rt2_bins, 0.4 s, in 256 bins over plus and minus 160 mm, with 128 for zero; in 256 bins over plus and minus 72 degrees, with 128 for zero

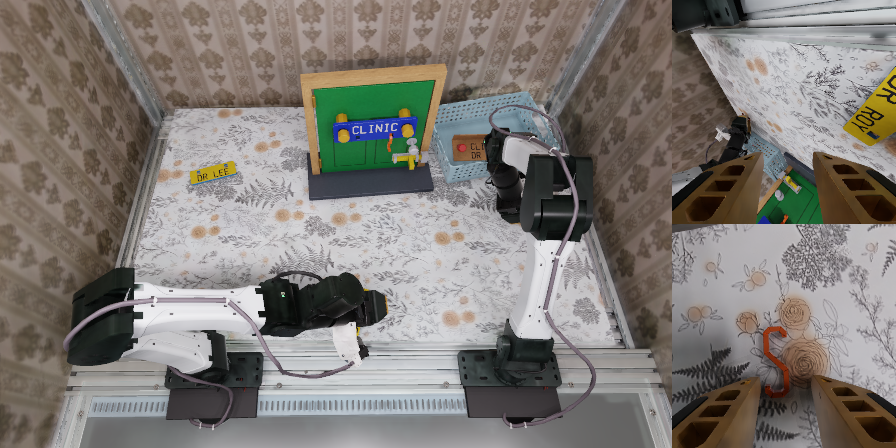R 380 -406 16, -12 -48 -87, -98 21 2, 38. L 100 -25 125, 29 -65 -70, 13 75 -65, 38. Camera -181 22 950, 49 3 -87, 0 -100 -3

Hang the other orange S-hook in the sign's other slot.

0 128 128 129 128 129 127 151 128 128 128 128 128 128 150
